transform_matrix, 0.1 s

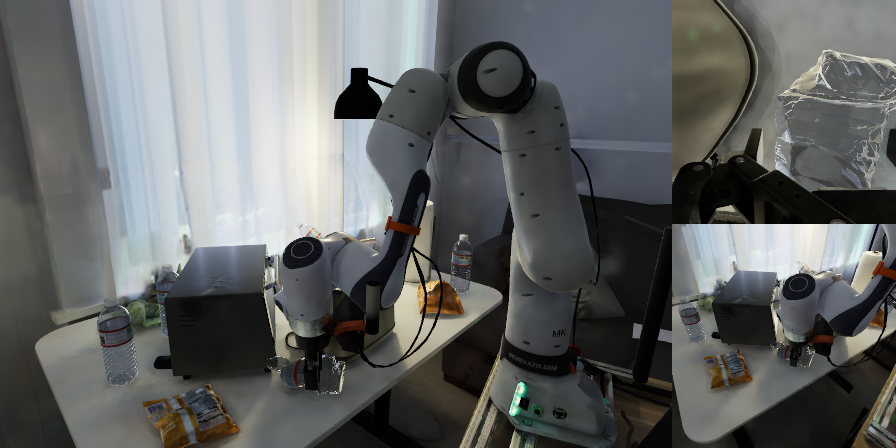R 394 200 33, 18 -32 -93, -47 80 -37, 88. Camera -53 797 567, 53 -80 -26, -83 -55 0
matrix: -0.866 -0.467 0.180 0.394 -0.501 0.805 -0.319 0.200 0.005 -0.366 -0.930 0.033; gripper: 0.088

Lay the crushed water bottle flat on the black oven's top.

matrix: -0.870 -0.461 0.176 0.400 -0.494 0.812 -0.310 0.203 0.000 -0.356 -0.934 0.025; gripper: 0.048
